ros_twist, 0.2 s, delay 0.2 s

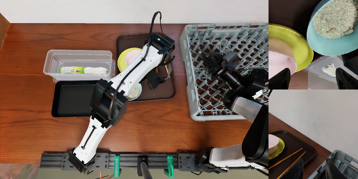R 413 -265 214, 79 61 -2, 60 -76 24, 25. L 374 29 119, 12 36 -93, -78 61 14, 54. Camera 64 36 792, 33 1 -94, 1 -100 0

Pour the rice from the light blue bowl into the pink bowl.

right_twist: {linear: {x: 0.000, y: 0.000, z: 0.002}, angular: {x: 0.00, y: -0.02, z: 0.00}}
right_gripper: {position: 0.088}
left_twist: {linear: {x: -0.002, y: -0.010, z: -0.079}, angular: {x: 0.31, y: -0.15, z: -0.06}}
left_gripper: {position: 0.030}
